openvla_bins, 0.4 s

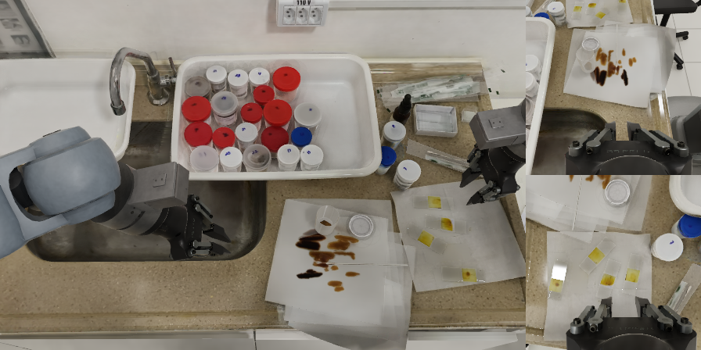R 352 32 823, -5 44 89, -16 -89 43, 32. L -57 110 741, 49 38 79, -1 90 -43, 17. Camera 836, 0 -43 -90

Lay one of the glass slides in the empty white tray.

117 126 140 129 149 154 78 163 132 135 128 127 130 40
